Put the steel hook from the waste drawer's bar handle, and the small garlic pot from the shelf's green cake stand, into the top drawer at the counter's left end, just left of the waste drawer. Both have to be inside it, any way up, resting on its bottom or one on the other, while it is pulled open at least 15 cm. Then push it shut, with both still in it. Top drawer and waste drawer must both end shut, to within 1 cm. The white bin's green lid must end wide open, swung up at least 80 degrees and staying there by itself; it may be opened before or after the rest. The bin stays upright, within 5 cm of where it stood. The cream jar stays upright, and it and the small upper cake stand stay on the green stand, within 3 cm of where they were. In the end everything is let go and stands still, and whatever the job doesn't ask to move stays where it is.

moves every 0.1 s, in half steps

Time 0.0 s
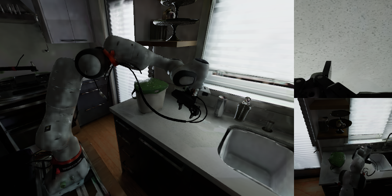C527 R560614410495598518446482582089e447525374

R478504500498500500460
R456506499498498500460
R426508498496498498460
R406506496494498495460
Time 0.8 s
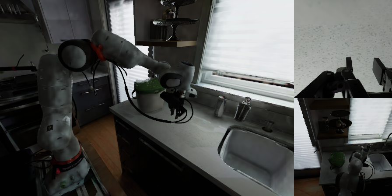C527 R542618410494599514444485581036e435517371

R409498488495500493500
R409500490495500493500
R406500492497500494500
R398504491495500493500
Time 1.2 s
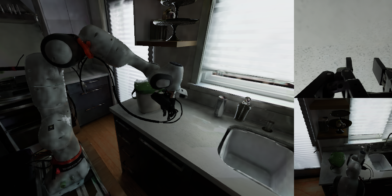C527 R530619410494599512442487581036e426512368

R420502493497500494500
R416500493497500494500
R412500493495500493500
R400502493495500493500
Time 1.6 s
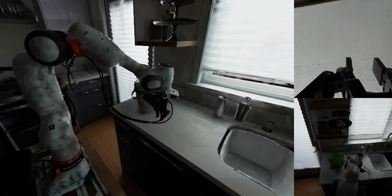C527 R518621409495599510442489580036e418510364

R422500496497500494500
R418500495497500494500
R414500493497500494500
R404504492495500491500
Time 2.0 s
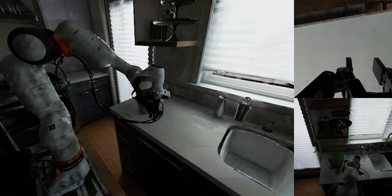C527 R507623409495600508441491580036e410508360

R424500494497500492500
R420500493497500492500
R416500493497500492500
R406502492495500491500
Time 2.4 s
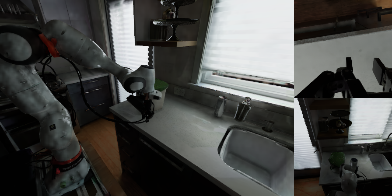C527 R495624409495600506440493579036e402507355

R426500494497500492500
R424500494497500492500
R420500493497500492500
R414504493495500491500
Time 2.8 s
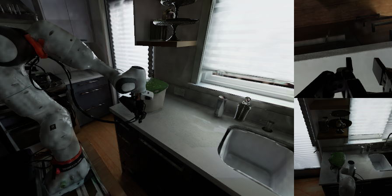C527 R484625409496600504439495579036e394508351

R434502493497500492500
R438500493497500492500
R449498492497500492500
R451498493497500492500
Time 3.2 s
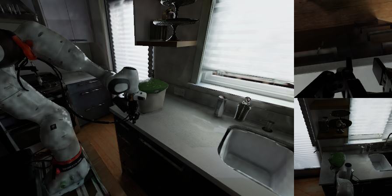C527 R475626409497600502438497578036e388509347

R454498495497500492500
R468498495499500494500
R472496495499502494500
R479496494
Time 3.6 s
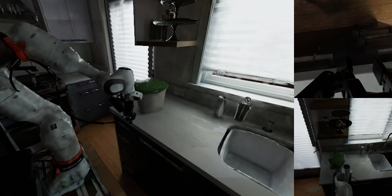C527 R470627408498600501438498578036e383510345

R478498496
R476498497
R476498497
R476496497498500496500
